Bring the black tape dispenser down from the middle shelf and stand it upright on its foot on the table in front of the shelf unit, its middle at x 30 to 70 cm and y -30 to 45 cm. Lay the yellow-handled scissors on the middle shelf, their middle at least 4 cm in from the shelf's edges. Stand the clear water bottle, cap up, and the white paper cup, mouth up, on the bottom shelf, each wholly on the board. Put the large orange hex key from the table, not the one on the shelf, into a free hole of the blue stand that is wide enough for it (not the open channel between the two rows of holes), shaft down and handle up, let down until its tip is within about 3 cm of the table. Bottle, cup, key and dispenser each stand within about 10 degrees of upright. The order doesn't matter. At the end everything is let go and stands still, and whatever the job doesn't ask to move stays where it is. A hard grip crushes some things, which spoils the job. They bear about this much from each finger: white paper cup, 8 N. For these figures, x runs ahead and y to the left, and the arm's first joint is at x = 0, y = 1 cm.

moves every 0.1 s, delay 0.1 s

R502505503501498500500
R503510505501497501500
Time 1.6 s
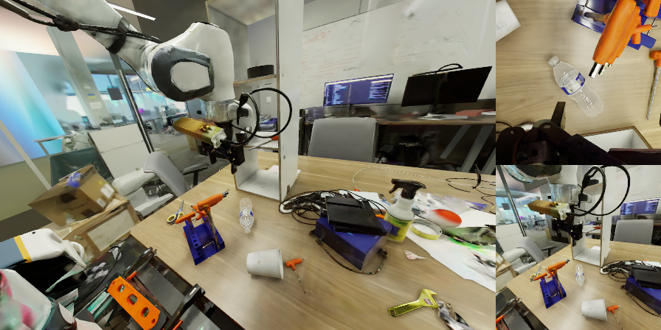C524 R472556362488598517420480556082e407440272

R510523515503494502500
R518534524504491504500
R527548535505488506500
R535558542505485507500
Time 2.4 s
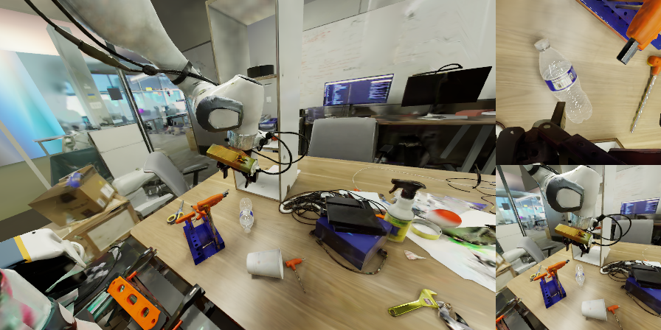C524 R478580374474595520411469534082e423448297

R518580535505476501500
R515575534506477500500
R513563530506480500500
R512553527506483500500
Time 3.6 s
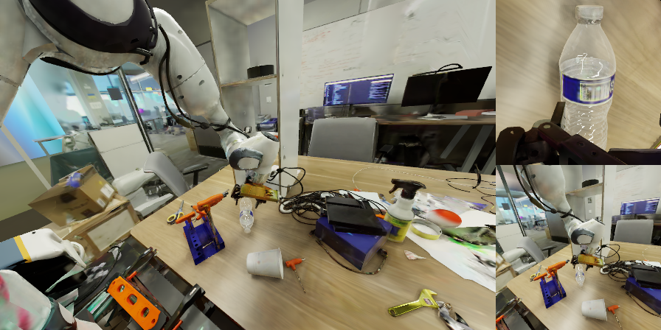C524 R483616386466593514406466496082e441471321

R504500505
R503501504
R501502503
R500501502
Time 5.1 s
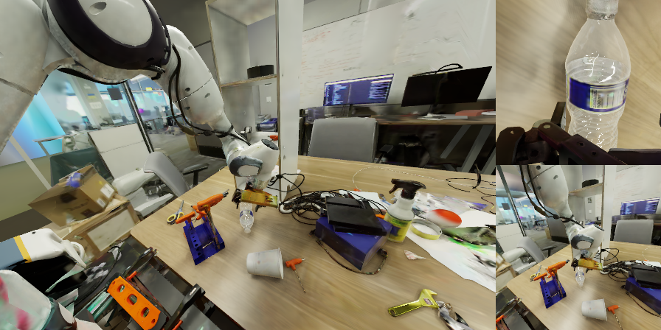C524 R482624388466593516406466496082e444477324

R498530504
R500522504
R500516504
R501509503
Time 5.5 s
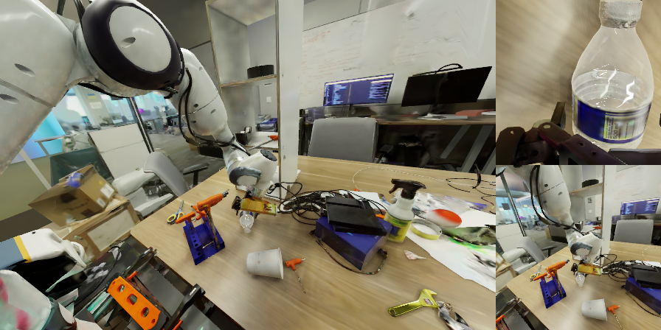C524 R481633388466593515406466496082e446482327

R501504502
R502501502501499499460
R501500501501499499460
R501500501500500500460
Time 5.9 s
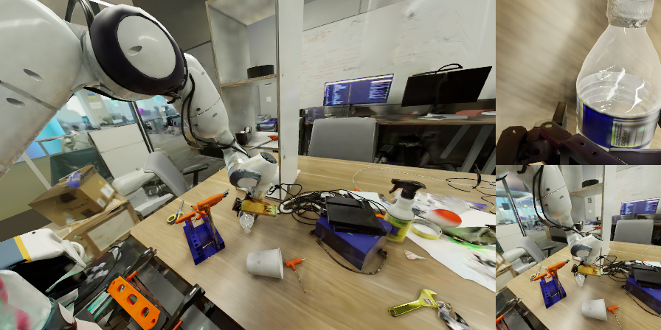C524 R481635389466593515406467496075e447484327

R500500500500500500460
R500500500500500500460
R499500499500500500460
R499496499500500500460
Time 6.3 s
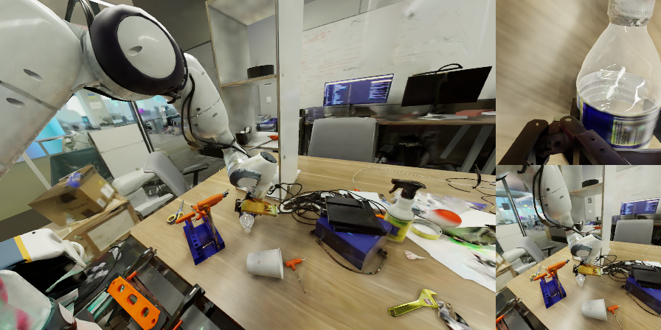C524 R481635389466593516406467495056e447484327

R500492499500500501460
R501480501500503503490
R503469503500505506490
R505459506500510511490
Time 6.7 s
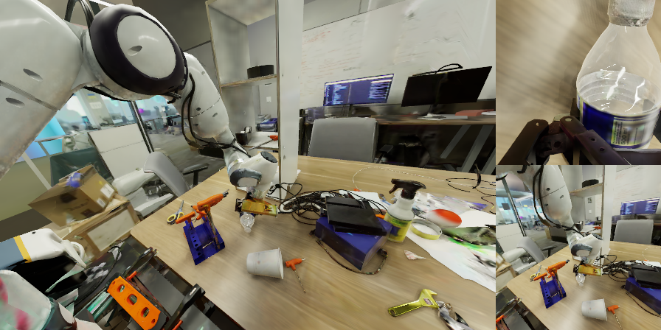C524 R482634389466593516406467496056e447484327

R506452509500514515490
R507455509500516517490
R507461509500516517490
R504471507499512515490
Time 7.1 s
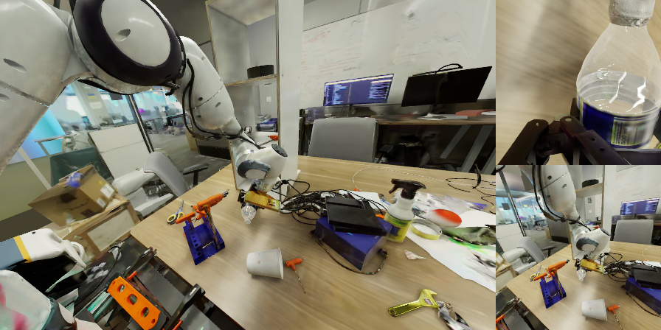C524 R485624392458588523410456506056e449481323

R500479505499509512490
R496487504498506508490
R494492503498504506490
R493494502498502504490
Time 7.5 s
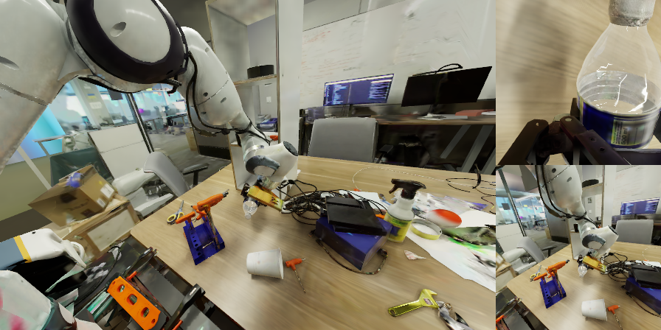C524 R487619393453584527415448513056e451481321

R493495501498501504490
R495495501498501503490
R496496500498501503490
R498497500
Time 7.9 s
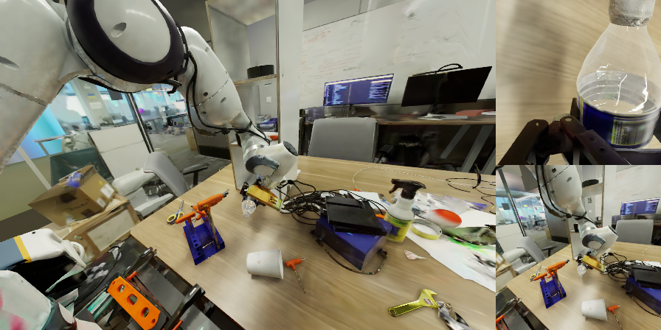C524 R486618394451583527417446515056e451481321

R499498499
R501500498
R501500497
R501501497
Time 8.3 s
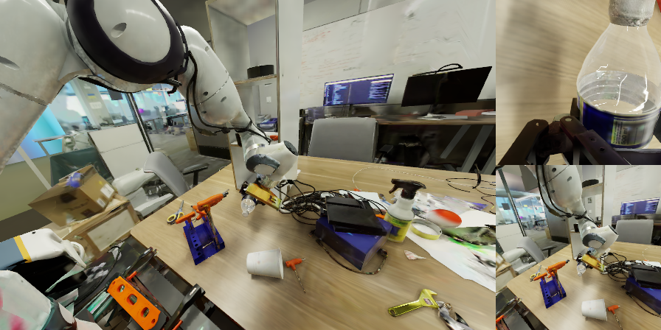C524 R485617395450582527418445516056e451481321

R501501497
R501501497
R501501497
R501501498
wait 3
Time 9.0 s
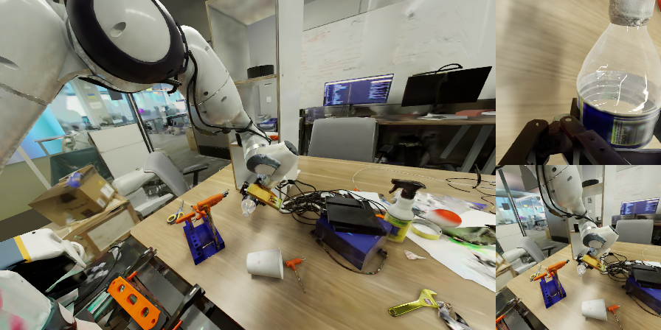C524 R486617394450583527418445516056e451481321

hold
R500499502500502501490
R500498504500505504490
R501496510500512509490
R502494515500518515490
R505492523501526521490
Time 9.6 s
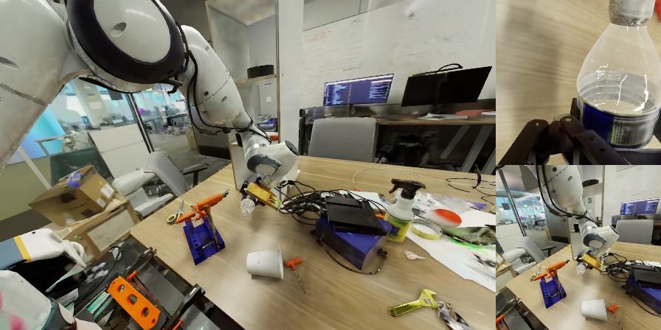C524 R485617394448581527421442521056e452481321

R507491528501531525490
R508491533501534527490
R508490536501534529490
R508489540501534530490
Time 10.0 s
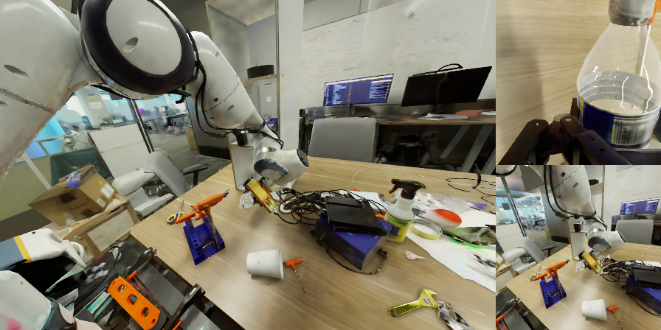C524 R486614400441569542445428542056e456485319

R508488543501534530490
R509487547501534531490
R509486549501533532490
R510486548500532533490
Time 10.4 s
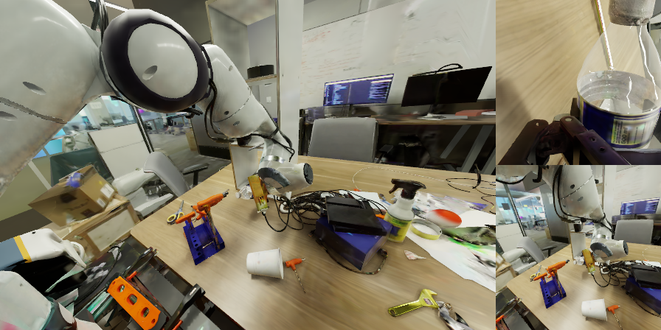C524 R487611410440553561484418555056e461491318

R512487546499531534490
R513488539498531535490
R514489534498530536490
R514491526497530536490
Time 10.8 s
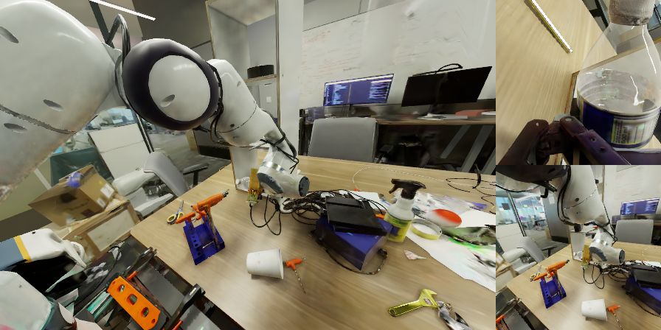C524 R489607422446536576526421556056e463496317

R515492521496529536490
R515493515495529536490
R513495510493529536490
R511497506492528537490
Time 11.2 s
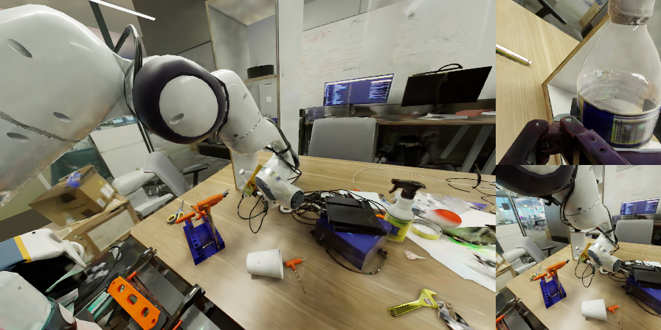C524 R492605429457522588565440547056e465499316

R509498504490528537490
R507498508490527537490
R505498513490526536490
R501497524490522531490
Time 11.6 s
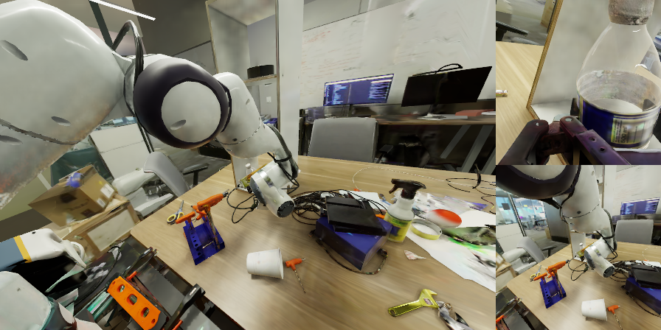C524 R495604432473515595591471530056e466499314

R498497533491519527490
R496498544493514518490
R495501553494510512490
R496506555495507507490
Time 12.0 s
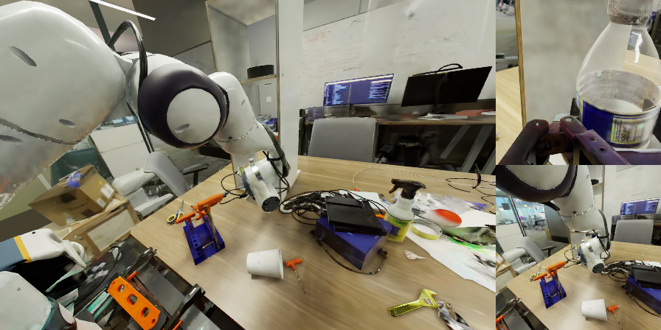C524 R494601442484515598598495517056e465499317

R498511554496505505490
R501518546496505503490
R504522538497505503490
R507525526497506502490
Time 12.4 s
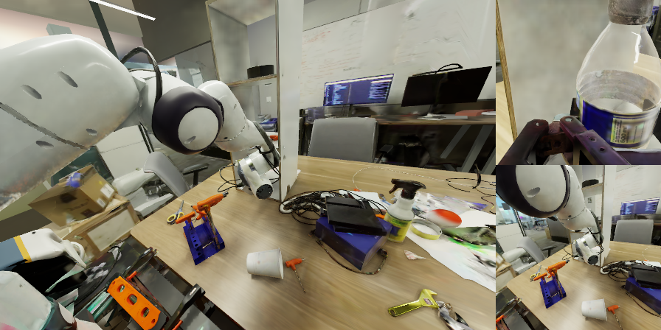C524 R490601457484516597599498516056e461504324

R509526517497505502490
R510523509497505502490
R509519505497505502490
R508516503497504502490
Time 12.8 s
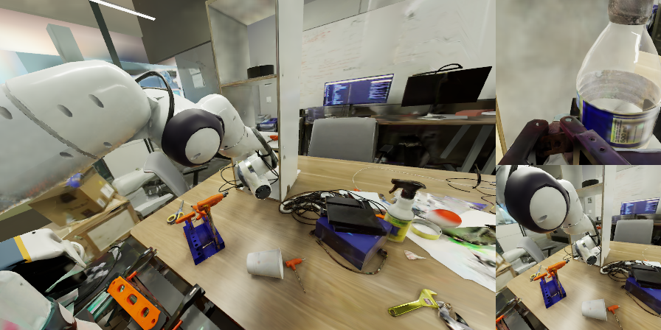C524 R491605462485516598599498515056e459511327

R506514502497504502490
R505513502497504502490
R504513502497503502490
R503512501497503502490
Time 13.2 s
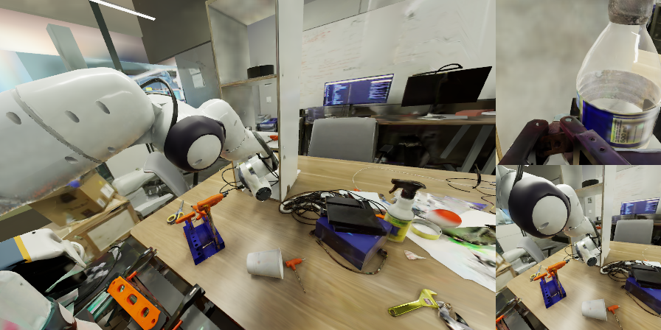C524 R492607462486515598599498514056e459513328

R503510501497503502490
R503509501496503502520
R503508501497503502520
R503508501496503502520
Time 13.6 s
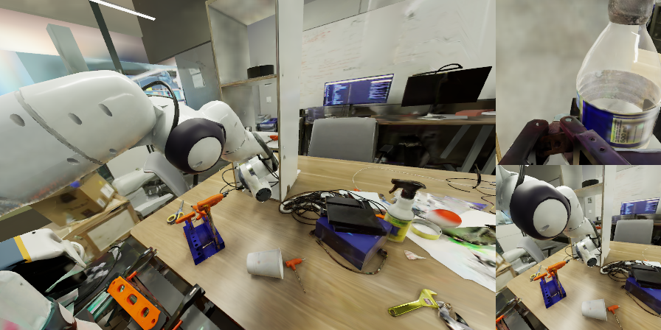C524 R492608462486515598599499514059e459514328

R502507500497503501514
R502505500498502501505
R501503500
hold
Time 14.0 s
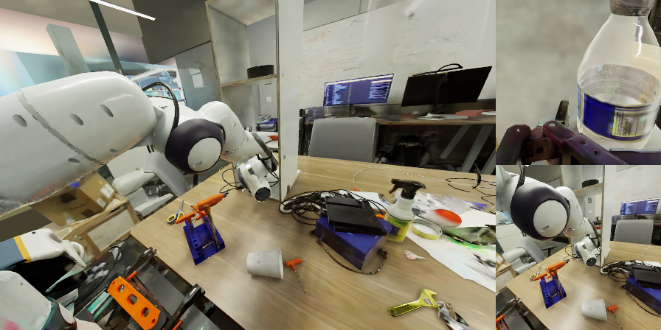C524 R492610462487518598599500513076e459514328

hold
hold
hold
hold
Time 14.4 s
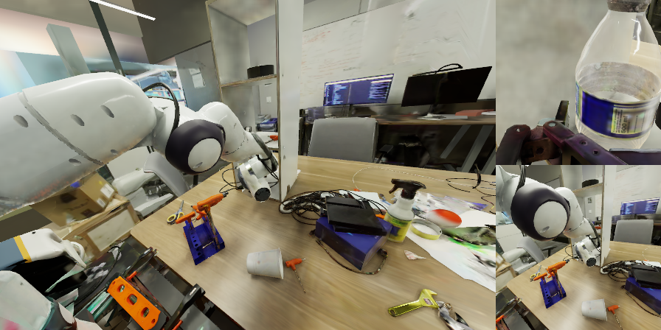C524 R492610462488518598599501512076e459515328

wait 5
R501499493
R502498486
R504497471
R504496456
R504495445
R502492439
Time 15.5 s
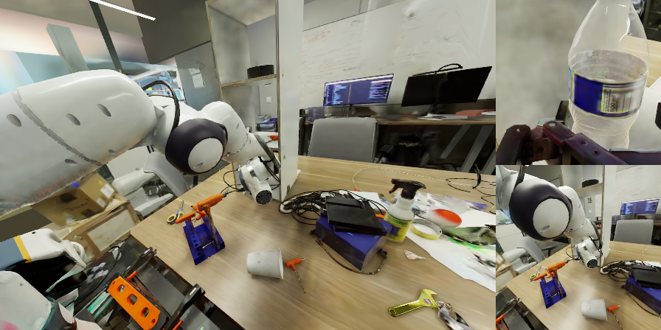C524 R495612457490519598599501510076e461513326

R501489429500496498500
R498489421498494497500
R495482410493487493500
R493476402488481489500
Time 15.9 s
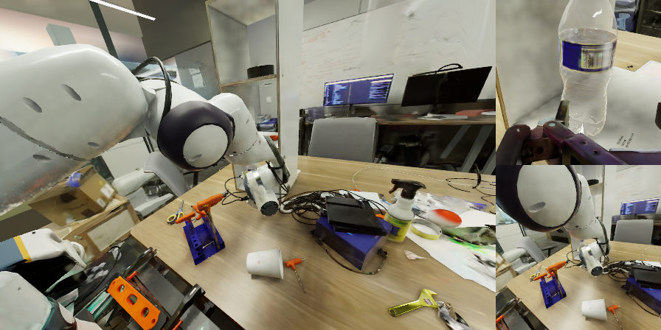C524 R500613440490520597599499511076e466506317

R491467398484476486506
R489461397481474485506
R486462396479472486505
R484465395478472486500
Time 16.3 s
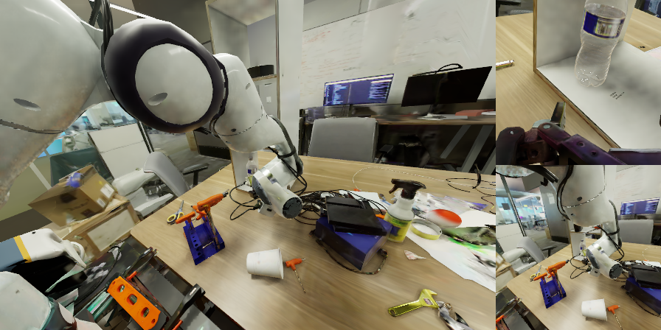C524 R503609415476537590594486531082e466490309

R484476393478471486500
R485485392478470486500
R486497393478468487500
R487506396477468488500
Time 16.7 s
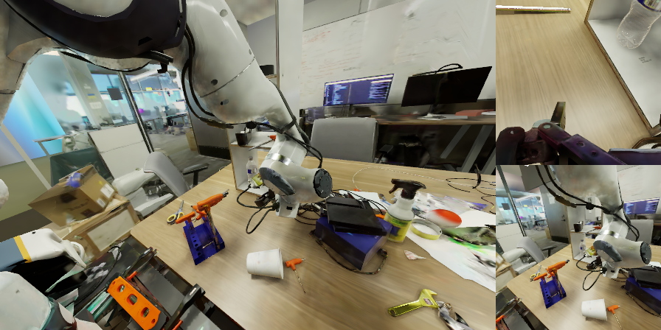C524 R505604387462560570577479560082e460475303

R488511398479467490500
R488514399480466492500
R488512401482466495500
R488510403484467497500
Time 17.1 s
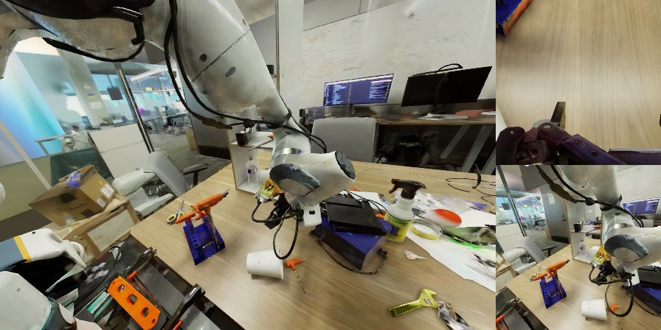C524 R507609359454579542551485584082e458472302

R488506414487471499500
R487503424489474501500
R486500441492480502500
R485499455493485503500
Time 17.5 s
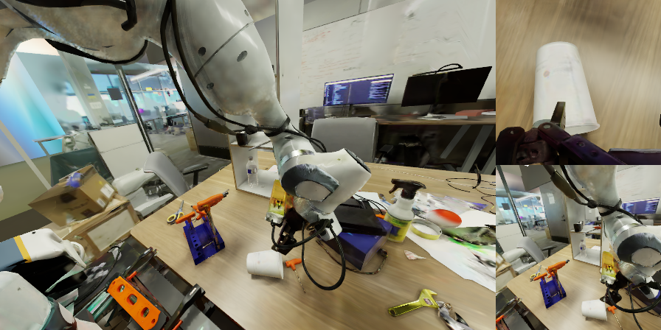C524 R508613338451585519526494596082e458471301

R485497469495490504500
R484496477496493505500
R485495481497495505500
R486495482497496505500
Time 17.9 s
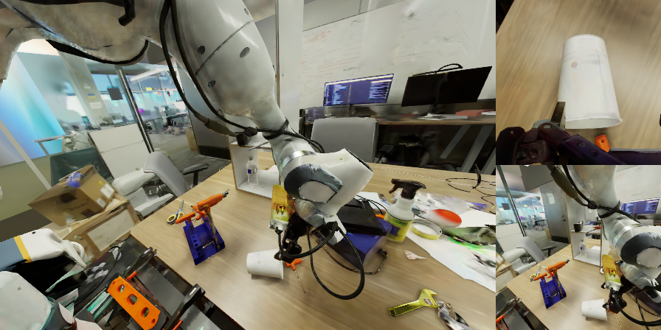C524 R507613333450586513518496598082e458471301

R487495482497497504500
R487495482497497504500
R489496485498498503500
R491496490499499502500
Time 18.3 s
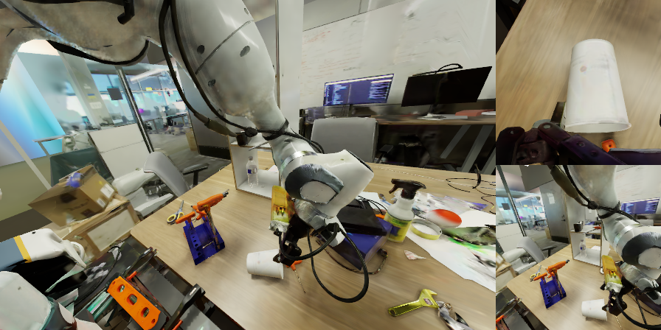C524 R506613330448585510516498599082e458471301

R494496495
R497496499
R498496501
R500496501
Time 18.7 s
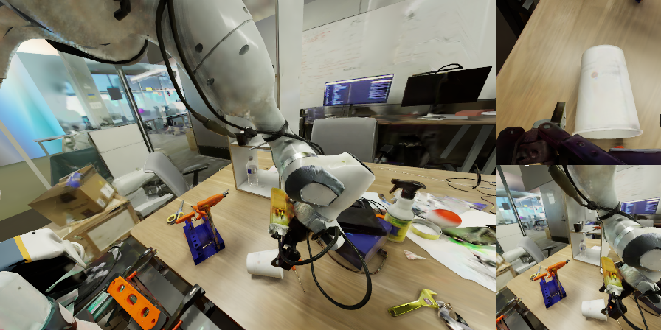C524 R504613328447584509516499599082e458471301

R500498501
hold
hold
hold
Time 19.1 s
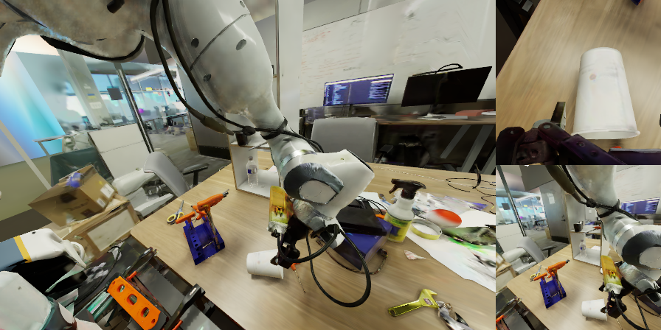C524 R504612328447584509516499599082e457470301

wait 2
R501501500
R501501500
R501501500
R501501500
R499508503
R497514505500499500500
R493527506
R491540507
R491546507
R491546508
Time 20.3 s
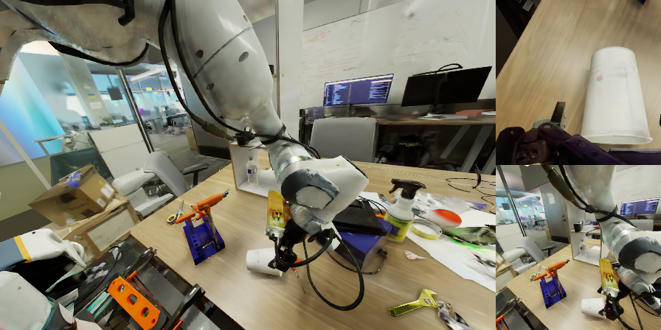C524 R501617328446584508515501599082e458472302

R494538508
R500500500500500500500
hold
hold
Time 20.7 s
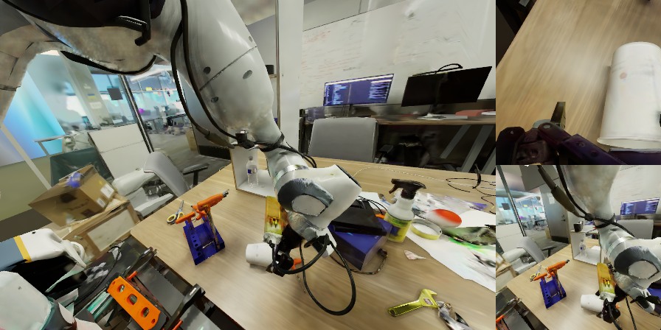C524 R500621328446584507514500599082e459474303

hold
R500496500
R500493500
R502483504500502500500
R503475508
R505473517500506500500
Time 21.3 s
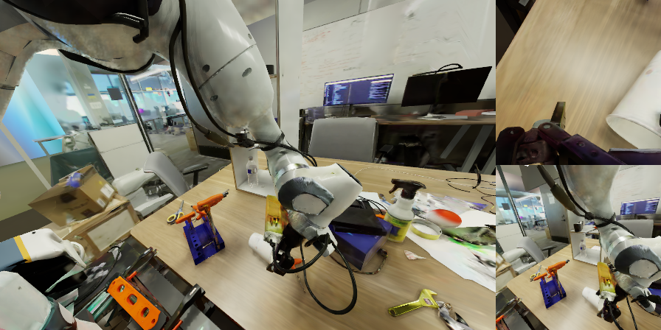C524 R501619328446584508514500599082e459473303

R506474525501509500500
R504482525501509500500
R503489524501508501500
R501494518501506501500
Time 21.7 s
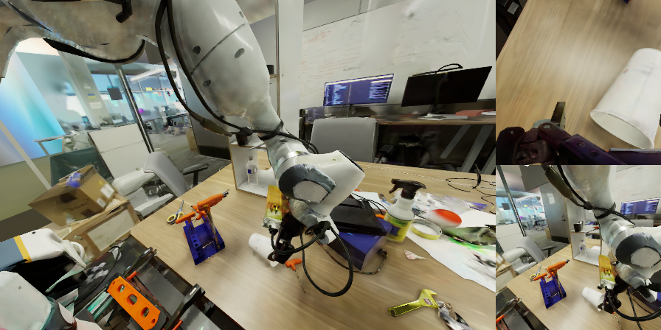C524 R503613333448585511520500598082e457470302

R500497514501504501500
R500498511501503501500
R501498511502503501500
R501498510502503501500
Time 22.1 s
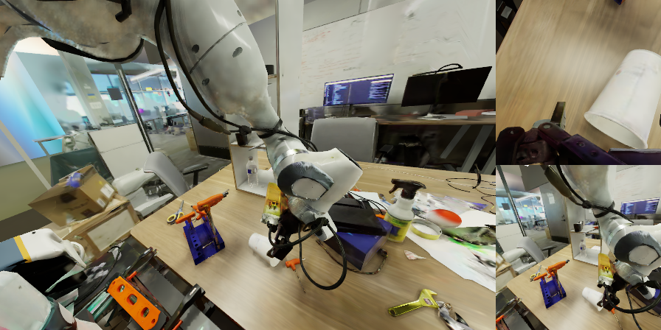C524 R502613334448585511521500598082e456470303

R501498510502503501500
R501498508
R501498506
R500499504
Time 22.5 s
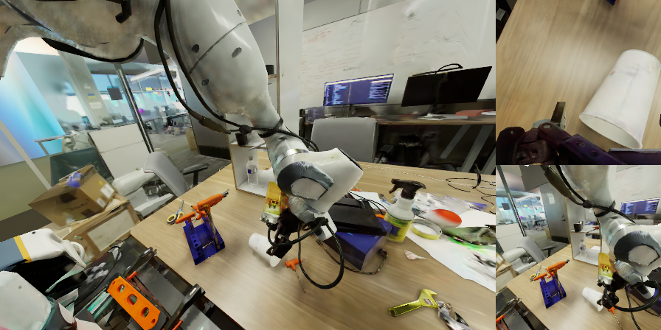C524 R503612336448585513524499597082e456470303

R500500503
hold
hold
hold
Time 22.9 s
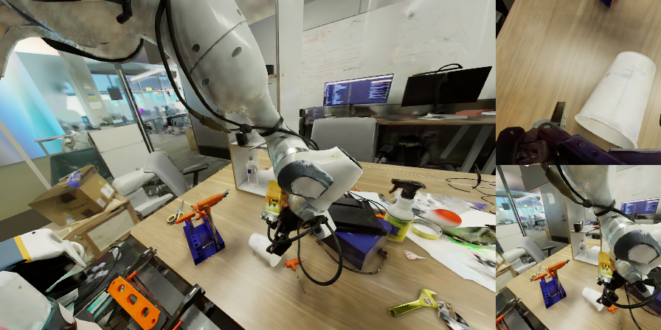C524 R503612337448584514524499597082e456470303

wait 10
R500500500500503500500
R500500501500505500500
R500500504500513500500
R500500506500519500500
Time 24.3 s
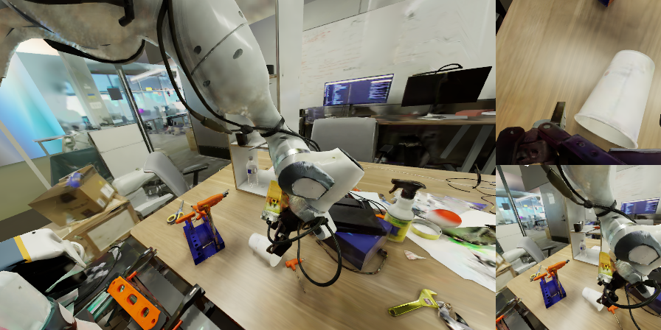C524 R503612337448584516527499596082e457471303

R500501507499525499500
R499502506499529498500
R498501504499527498500
R496498502499524498500
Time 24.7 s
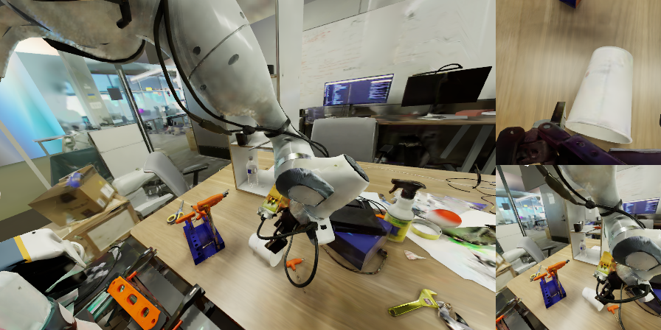C524 R504613341451583528549499587082e457470302

R496495499498518497500
R496494498498513497500
R495494498498508497500
R495494497499505497500
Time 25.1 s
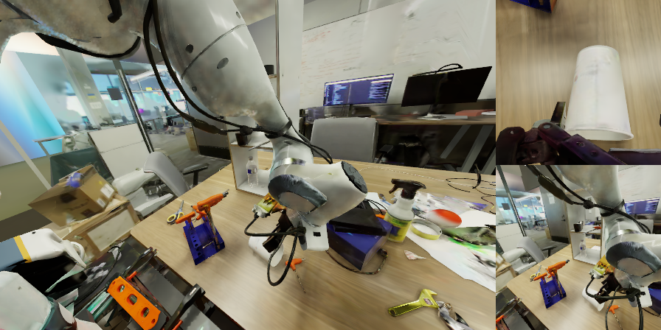C524 R505614342456583536563500578082e456469301

R495495496499503497500
R495496496499502497500
R495496495499502497500
R495496496499502498500
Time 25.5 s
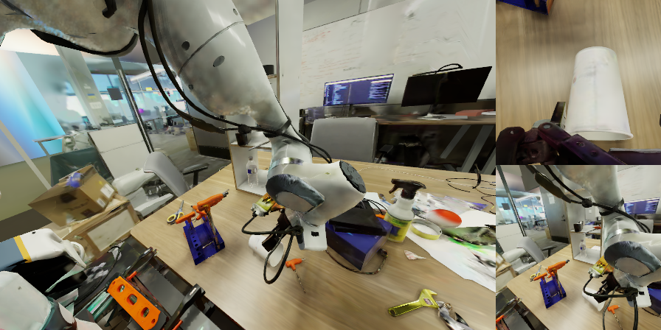C524 R505613342458583536565500576082e455468301

R496497497
R497498498
hold
hold
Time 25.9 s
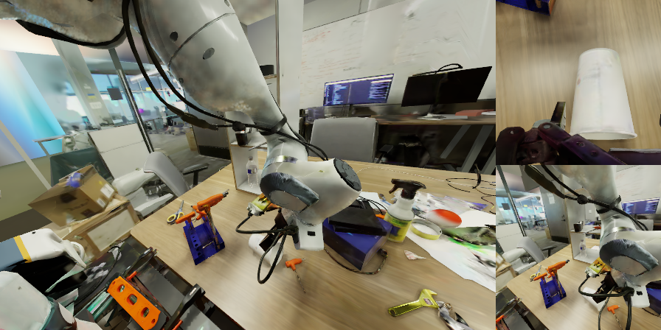C524 R503612341460584536566499575082e454466300

R501502501
R502502501
R502502501
R502502501
R502502501
R502502501
R502502501
R502502501
R501509502
R500516504
R498529506
R496540507
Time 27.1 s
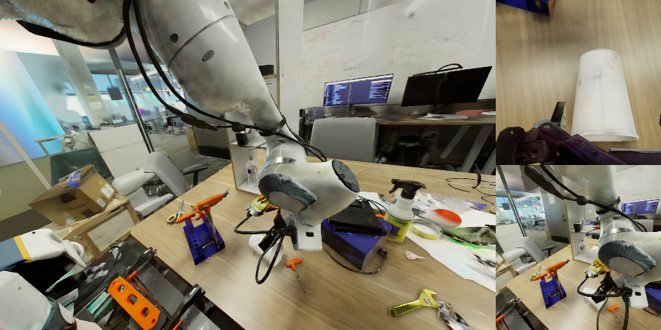C524 R503613342460584537567499574082e454467300

R495543507
R496542506
R498534505
R501526504
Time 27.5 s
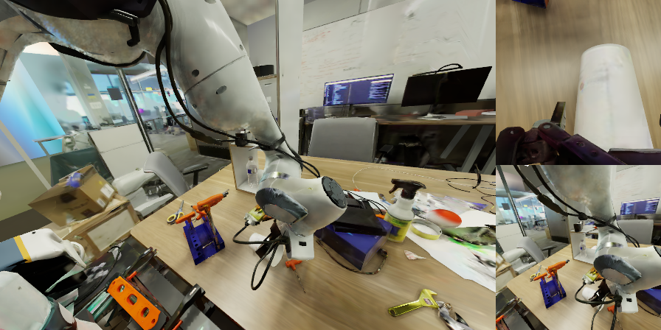C524 R500624344459584536567501574082e458473303

R503515502
R504508501
R504503501
R504501500
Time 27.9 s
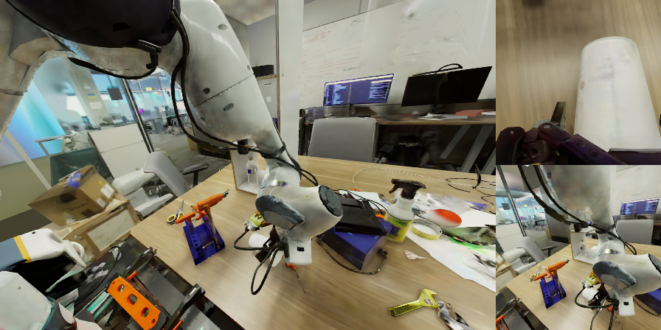C524 R499629344459584536567501574082e460476305

R503501500501498499494
R502502500501498499494
R504502497501499499495
R506502495
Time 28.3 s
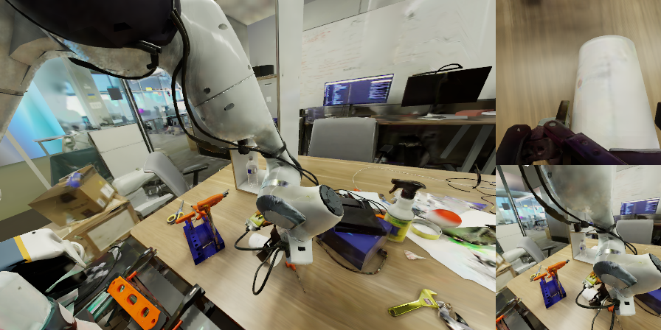C524 R500629344460584536567500575076e460476305

R509502492
R510501491
R510501491
R509501490
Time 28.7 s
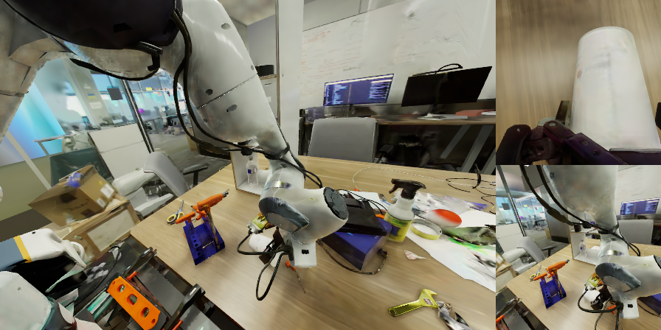C524 R503629343461584537567499574076e461477304

R506503492
R503505493
R501507494
R500509495
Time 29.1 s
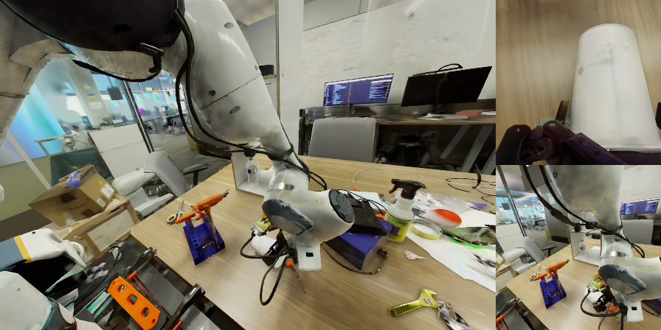C524 R505630342462584538568498574076e462478303

R499509495
R499509494
R499509494
R499509494
R499506494
R499502494
R498494494498497501500
R497485494498496500500
R494471493496494497500
R490457492494492494500
